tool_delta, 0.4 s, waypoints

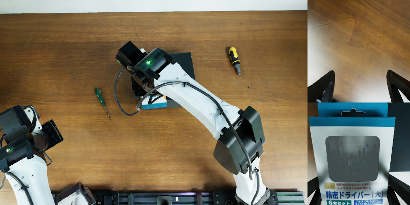R -5 748 319, 3 97 24, 99 -6 10, 77. L -334 762 167, -21 92 34, 85 0 53, 69. Camera 903, 0 94 34, 100 0 0

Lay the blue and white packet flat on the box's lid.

R557554547505496503459 L500500500500500500501
